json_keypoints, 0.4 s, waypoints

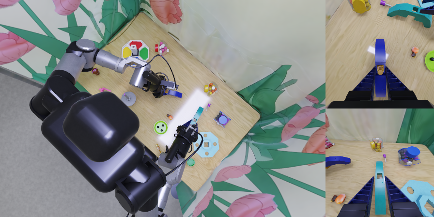R 330 -235 58, 86 17 -49, 19 -98 0, 34. L 356 -1 50, 24 -44 -87, -87 -50 1, 28. Camera 157 -153 1235, 9 8 -99, 68 -73 0
{"right": {"points": [227.0, -255.1, 116.3, 324.7, -208.4, 57.9, 335.0, -261.7, 57.8]}, "left": {"points": [327.6, 51.4, 153.9, 335.6, -13.2, 50.2, 377.2, 10.8, 49.6]}}

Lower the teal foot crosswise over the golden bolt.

{"right": {"points": [224.5, -256.2, 112.6, 321.7, -210.0, 52.9, 331.9, -263.5, 52.9]}, "left": {"points": [329.2, 52.7, 142.0, 349.2, -4.9, 38.1, 366.5, 5.2, 37.7]}}
